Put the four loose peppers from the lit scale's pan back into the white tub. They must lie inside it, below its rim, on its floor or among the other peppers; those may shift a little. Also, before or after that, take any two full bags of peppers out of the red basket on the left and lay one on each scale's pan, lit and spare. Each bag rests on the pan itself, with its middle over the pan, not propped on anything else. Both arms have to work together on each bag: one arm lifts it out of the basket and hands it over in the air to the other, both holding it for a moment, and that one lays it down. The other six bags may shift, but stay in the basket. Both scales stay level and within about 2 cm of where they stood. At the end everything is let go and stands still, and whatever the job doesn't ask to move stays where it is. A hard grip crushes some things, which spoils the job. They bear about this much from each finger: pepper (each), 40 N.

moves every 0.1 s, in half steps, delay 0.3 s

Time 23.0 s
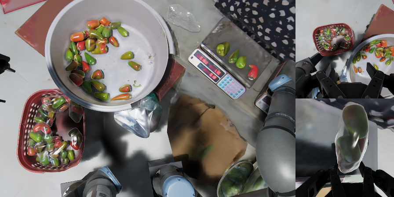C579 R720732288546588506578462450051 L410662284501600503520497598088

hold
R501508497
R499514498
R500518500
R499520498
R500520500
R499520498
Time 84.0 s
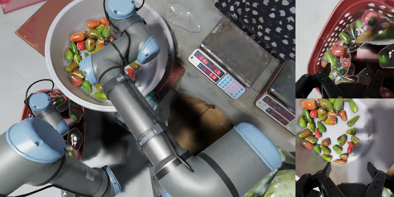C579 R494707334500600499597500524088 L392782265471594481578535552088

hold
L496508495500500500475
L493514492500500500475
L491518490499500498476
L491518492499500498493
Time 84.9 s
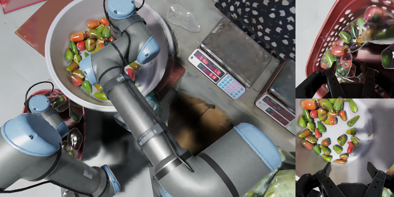C579 R494707334500600499597500524088 L390785263471594481579534551062

L492528494
L492528494
L490528495
L491528497
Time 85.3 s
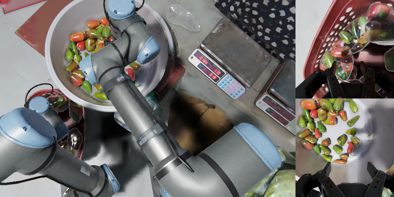C579 R494707334500600499597500524088 L388789262471594481579534551062

L492524496
L495520497
L495514497
L496512499
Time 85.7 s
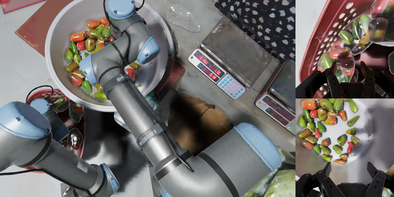C579 R494707334500600499597500524088 L387794261472594481579534551062

L496504499501500497460
L498502501501500497460
L500500500500500500460
L501500502500500500460
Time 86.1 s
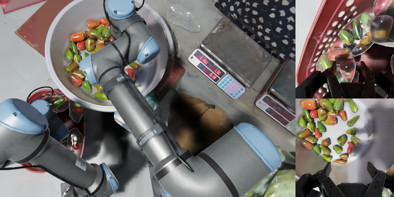C579 R494707334500600499597500524088 L386797260472594481579534551062

L501500502500500500464
L500500500500500500464
L500498500500500500464
hold
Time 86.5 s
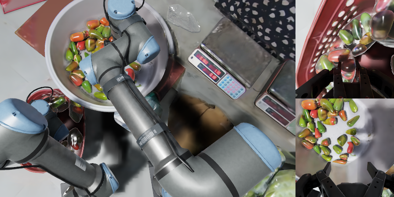C579 R494707334500600499597500524088 L386797260472594481579534551036

hold
hold
hold
L498488501
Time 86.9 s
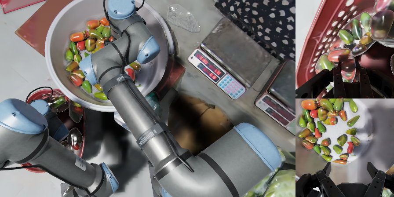C579 R494707334500600499597500524088 L386797260472594481579534551036

L500478500
L500470500
L500470500
L500468500
L502470499
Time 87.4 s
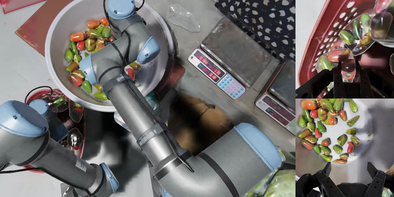C579 R494707334500600499597500524088 L386794260472594481579534551036

L502470499
L500470500
L500468500
L500470500
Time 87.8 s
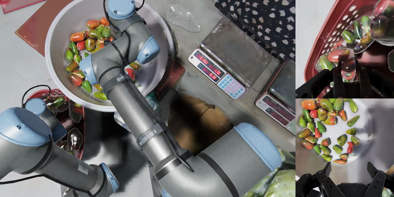C579 R494707334500600499597500524088 L386789260472594481579534551036

L502470499
L502470499
L501470497
L500470500
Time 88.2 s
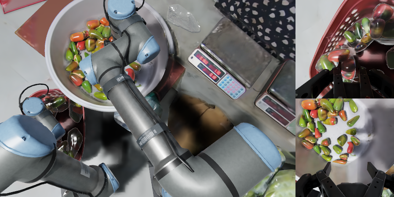C579 R494707334500600499597500524088 L386783260472594481579534552036

L500470500
L500468500
L500480500
L500492500
